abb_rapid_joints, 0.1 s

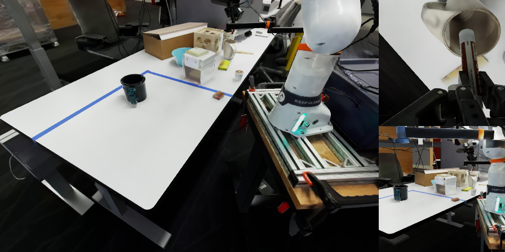R joints -33 28 -50 -106 4 132 70, 656 78 201, 15 -29 -94, 88 47 0, 17. Camera -529 407 466, 75 -5 -66, -5 -100 1
MoveAbsJ [-33.4,28.2,-49.9,-106.1,4.3,132.2,70.2], vmax, fine, tool0;
g_MoveTo 16.8;

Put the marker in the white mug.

MoveAbsJ [-36.7,31.2,-48.2,-102.2,6.9,131.1,68.5], vmax, fine, tool0;
g_MoveTo 0.2;
